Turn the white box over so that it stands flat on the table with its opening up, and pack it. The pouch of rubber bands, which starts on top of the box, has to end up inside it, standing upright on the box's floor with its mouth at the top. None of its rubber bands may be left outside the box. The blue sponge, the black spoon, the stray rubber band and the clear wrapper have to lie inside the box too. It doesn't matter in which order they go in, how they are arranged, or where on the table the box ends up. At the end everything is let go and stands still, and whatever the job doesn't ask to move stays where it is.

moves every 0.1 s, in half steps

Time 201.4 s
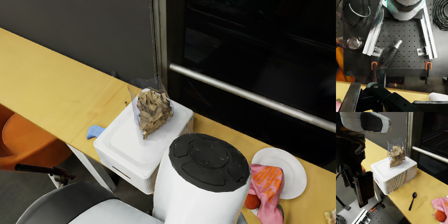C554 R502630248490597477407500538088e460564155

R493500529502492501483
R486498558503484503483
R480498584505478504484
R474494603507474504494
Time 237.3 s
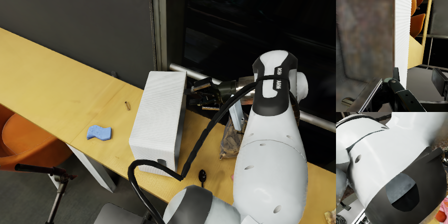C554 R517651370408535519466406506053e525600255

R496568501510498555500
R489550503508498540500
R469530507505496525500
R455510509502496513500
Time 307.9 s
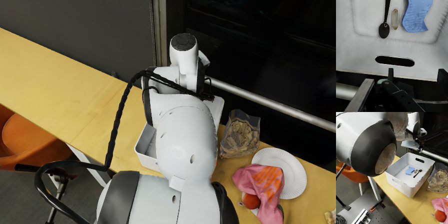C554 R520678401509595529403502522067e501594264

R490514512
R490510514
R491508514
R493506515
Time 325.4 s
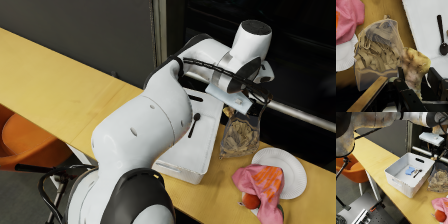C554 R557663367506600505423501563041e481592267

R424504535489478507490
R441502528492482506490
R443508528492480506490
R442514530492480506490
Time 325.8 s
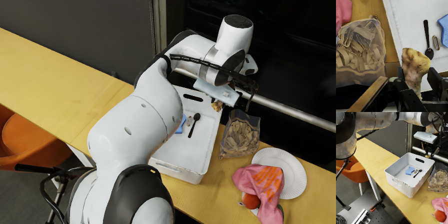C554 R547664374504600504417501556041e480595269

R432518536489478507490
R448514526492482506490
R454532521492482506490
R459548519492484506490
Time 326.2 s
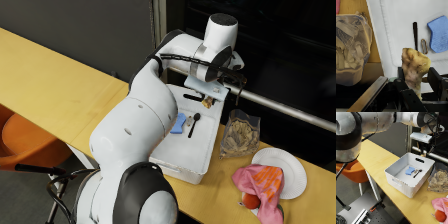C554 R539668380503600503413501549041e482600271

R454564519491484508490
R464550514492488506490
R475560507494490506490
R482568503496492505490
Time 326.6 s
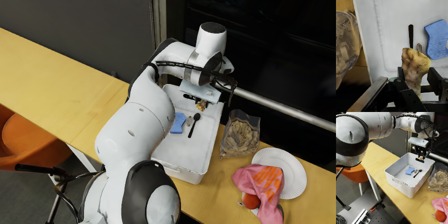C554 R535678383503600500411502545041e482606274

R485580502498494506490
R489562503500496506490
R491570501500496506490
R492574498500496506490
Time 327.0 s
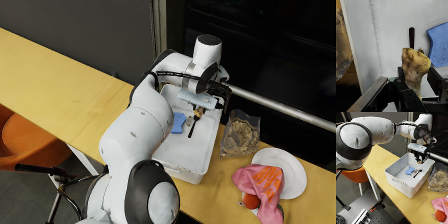C554 R534689384502600499410503543041e482611275

R494584498503498505490
R494566498503498505490
R493570496
R493574496502498507490
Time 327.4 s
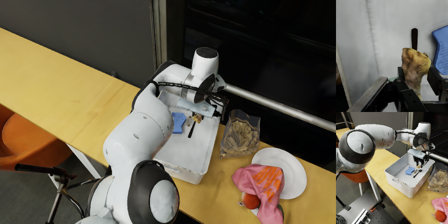C554 R534701384502600499410503543041e482616276

R493578496502498507490
R495566494
R495560494
R495550496
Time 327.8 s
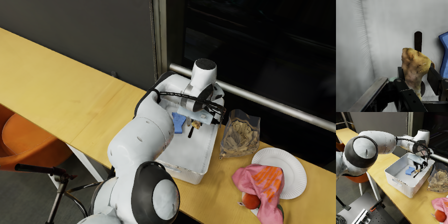C554 R534712383502600499410502543041e482621277

R494542498
R494534500
R494528500
R493522502
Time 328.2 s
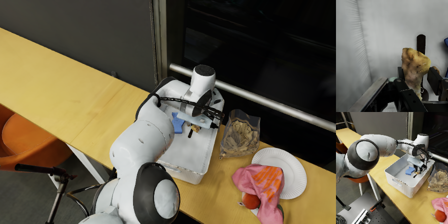C554 R534718383502600499410502543041e482624278

R495518503
R494516505
R494516505
R494516505
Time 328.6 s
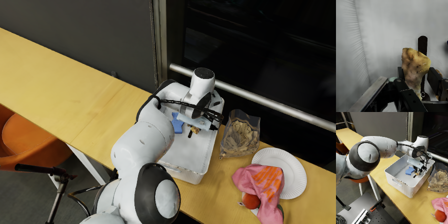C554 R534721383502600499410502543041e483626278

R494512505
R494506505
R494500505
R494498505
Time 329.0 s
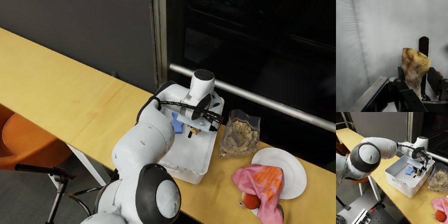C554 R533723383501600499410502543041e483627278

R494496505
R497496501
hold
hold
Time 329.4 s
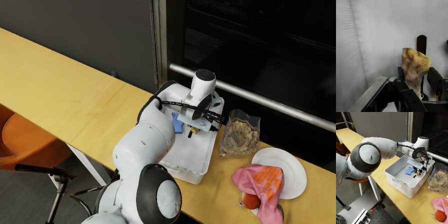C554 R533723383500600500409500542041e483627278

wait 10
R497498497
R497500497
R497500497
R497500497
hold
hold
hold
hold
hold
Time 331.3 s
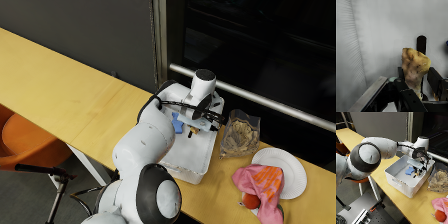C554 R533722383500600500409500542041e483626278

R501500498500500500530
R501498498500500500530
R500452500500500500530
R500404500500500500523
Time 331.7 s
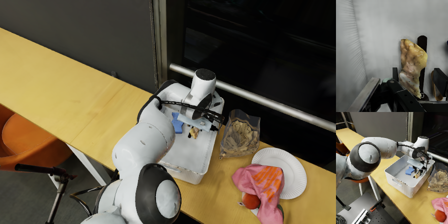C554 R533721383500600500409500542060e483625278

R498360499500500500515
R496336499499500502507
R501332490
R510338480497496501500
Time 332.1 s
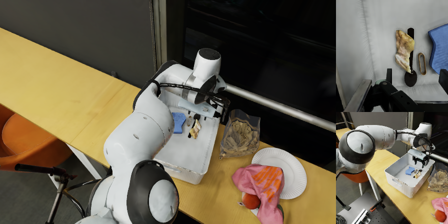C554 R533697384499600501409499542071e482615276

R534356464499488502500
R553370451499480504500
R566402441498476506500
R571426438500474506500
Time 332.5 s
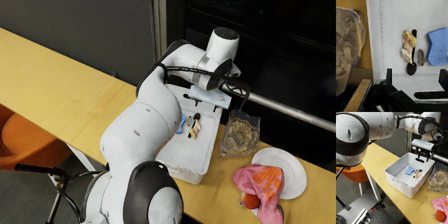C554 R540677379496600501406496535071e484604273

R575446442500472506500
R556468455499478504500
R553470456499476504500
R552472460499476502500
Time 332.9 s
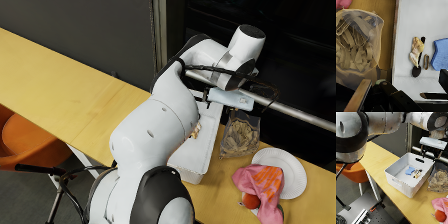C554 R549671371492600501403492524071e488599270

R554470460501476503500
R554470462501478503500
R540476473499484502500
R532492478499486502500
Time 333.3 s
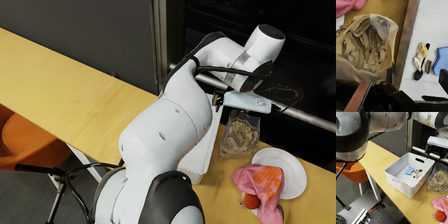C554 R555667366489599501402489515071e491596269

R526506485500488500500
R523514488500488500500
R522516490500490500500
R523514494501492498500
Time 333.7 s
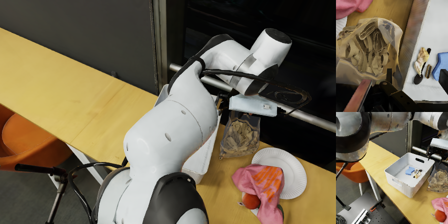C554 R557669363487599500401487511071e492596268

R525512495501492498500
R524512497501494498500
R524512497501494498500
R523510501501494496500
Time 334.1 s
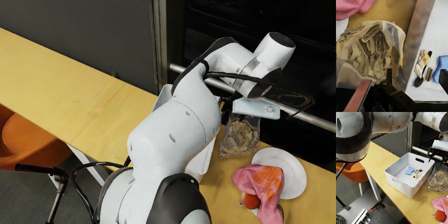C554 R559671362486599500401486508071e493596268

R520508504501496496500
R517504505501496496500
R515502507
R515502507
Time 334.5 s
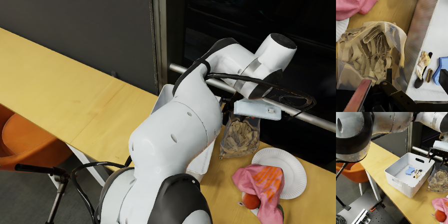C554 R559671361486599499401486507071e494596268

R514502509
R514500509
R514498510
R510496509
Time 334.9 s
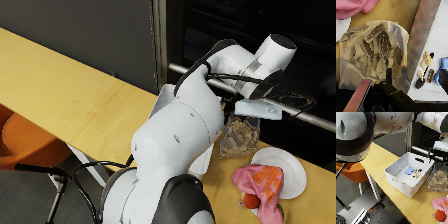C554 R561672361487599499401487506071e495597268

R506496506
R503498505
hold
hold
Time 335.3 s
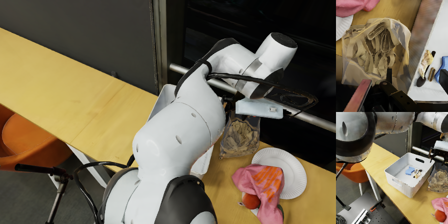C554 R561671362488599500401488506071e495597268

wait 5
R496532499
R494554498
R492570498
R494560498
R492554498
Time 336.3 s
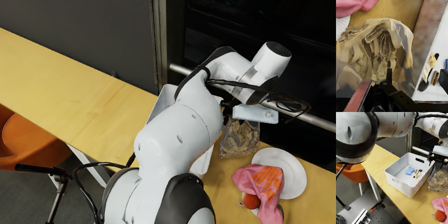C554 R561679362487599499401487507071e495599269

R492544500
R490538499
R490534499
R490530499
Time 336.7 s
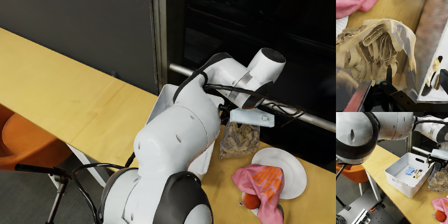C554 R560684362488599499401488507071e494600270

R492528500
R491526501
R491526501
R491526501
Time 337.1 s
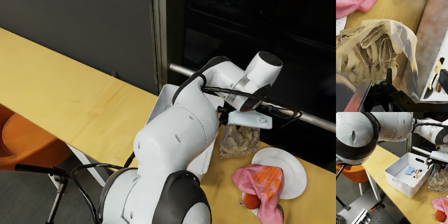C554 R560687362488599498401488507071e493601270

R491522501
R493516502
R493510502
R493506502
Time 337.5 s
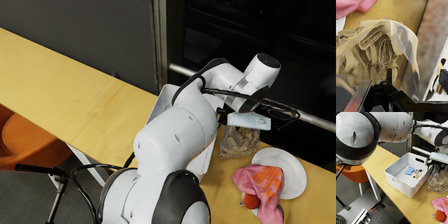C554 R560689362488599498401489507071e493601270

R493506502
R493506502
R496504499
hold
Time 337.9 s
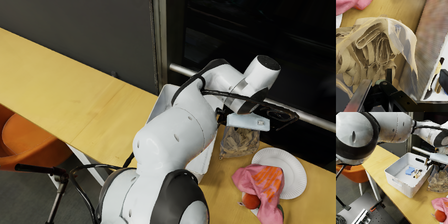C554 R559690362487599500401487506071e493601270

hold
hold
hold
hold
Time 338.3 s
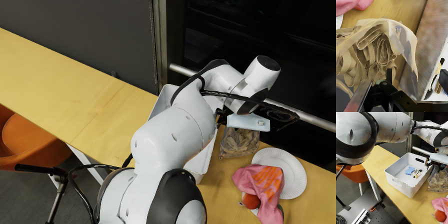C554 R559689362488599500401488506071e492601271

hold
hold
R500500500500500500460
R500500500500500500460
R500500500500500500460
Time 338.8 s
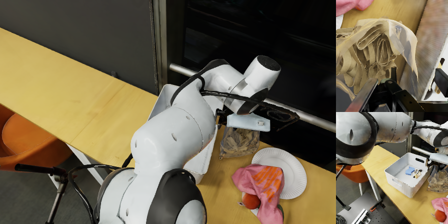C554 R559689362488599500401488506055e492601271

R500502500500500500460
R500502500500500500460
R500502500500500500460
R499502502500500500468
